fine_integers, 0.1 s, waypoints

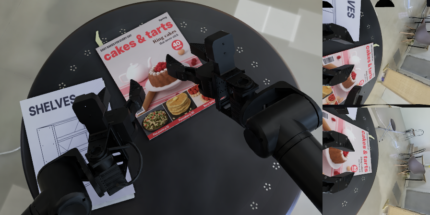R 623 63 56, 50 64 -58, 72 -68 -13, 61. L 496 177 59, 77 22 -59, 44 -86 25, 60. Camera 197 -8 941, 30 9 -95, 27 -96 0
62314,6274,5616,-22734,-8983,-10781,6064,49628,17695,5887,26617,8256,14124,6041

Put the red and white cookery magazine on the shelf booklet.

64715,4868,4832,-22767,-8779,-11007,5985,51467,16159,5205,26600,8541,14128,6046
